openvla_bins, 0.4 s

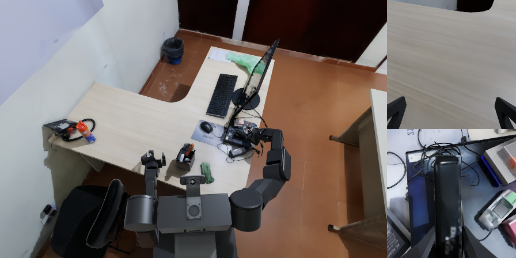R 352 58 1463, -58 13 81, 51 -72 48, 29. L -243 160 1390, -3 -57 82, 100 -4 1, 99. Camera 1321, -1 -54 -84

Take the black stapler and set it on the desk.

141 118 90 125 129 124 0 129 110 123 118 144 154 252
